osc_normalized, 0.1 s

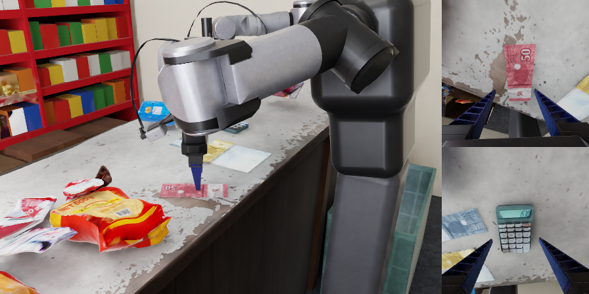R 458 -190 48, 0 0 -100, -15 -99 0, 102. L 276 250 43, 0 0 -100, 52 -85 0, 87. Camera -203 936 470, 48 -79 -39, -85 -52 1

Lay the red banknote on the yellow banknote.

[0.000, 0.000, 0.000, 0.000, 0.000, 0.000, -1.00, 0.031, -0.007, -0.018, 0.000, 0.000, 0.000, -0.66]
